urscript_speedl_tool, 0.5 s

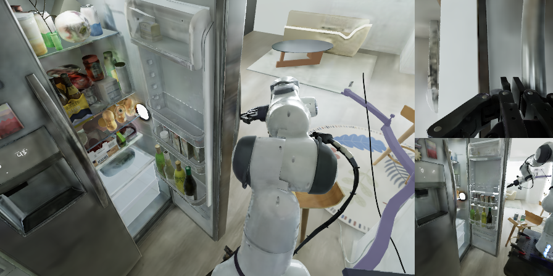R 150 631 877, -74 48 47, -55 -2 -84, 10. Camera 1762, -1 66 75, 100 1 0

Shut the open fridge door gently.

speedl(in_tool([0.000, 0.115, 0.001, -0.04, 0.01, -0.02]), a=5)
rq_move(226)
